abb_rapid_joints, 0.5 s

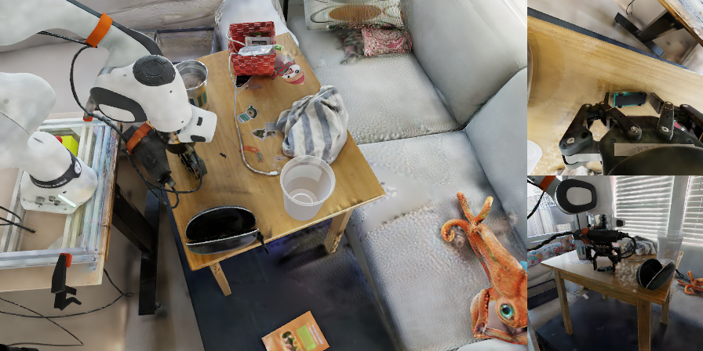R joints -29 -22 20 -153 10 133 -50, 387 -64 6, 0 0 -100, -55 83 0, 78. Camera 539 -530 838, 3 45 -89, 100 -8 0
MoveAbsJ [-29.3,-22.4,20.3,-153.3,9.7,132.5,-49.9], vmax, fine, tool0;
g_MoveTo 78.4;

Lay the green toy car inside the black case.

MoveAbsJ [-29.5,-22.4,20.4,-153.1,9.7,132.5,-49.9], vmax, fine, tool0;
g_MoveTo 47.7;
